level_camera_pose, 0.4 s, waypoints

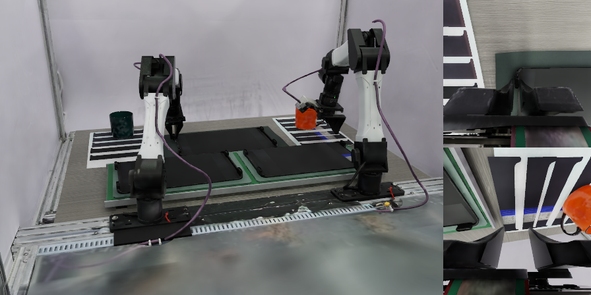R 404 497 1434, -11 99 12, -17 -14 97, 60. L -180 535 1458, -9 86 50, 97 -4 24, 10. Camera 565, 0 38 93, 100 0 0
R601624608489599512483486597060 L455634614491586550597496524010

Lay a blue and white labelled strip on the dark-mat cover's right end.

R600631607490599504481494598061 L455634614490586550597497524000
